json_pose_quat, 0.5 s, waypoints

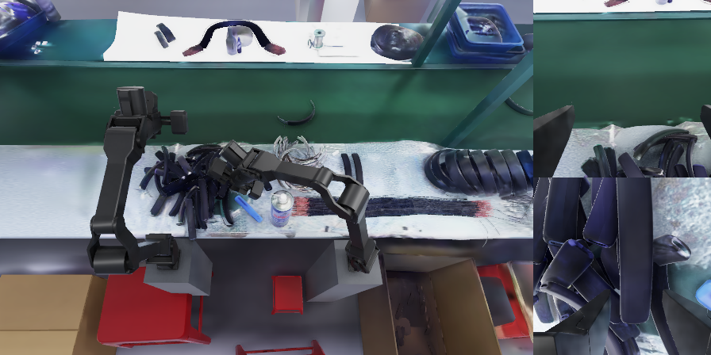R 235 126 73, 13 51 -85, -23 -82 -53, 35. L 355 308 279, 78 1 -63, 1 -100 -1, 86. Camera -190 6 963, 46 -1 -89, 1 -100 2
{"right": {"position": [0.235, 0.126, 0.073], "rotation": [0.273, -0.952, 0.132, -0.033], "gripper": 0.035}, "left": {"position": [0.355, 0.308, 0.279], "rotation": [0.004, -0.902, -0.001, -0.431], "gripper": 0.086}}

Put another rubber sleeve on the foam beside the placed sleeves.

{"right": {"position": [0.238, 0.138, 0.054], "rotation": [0.272, -0.953, 0.132, -0.032], "gripper": 0.016}, "left": {"position": [0.355, 0.307, 0.279]}}
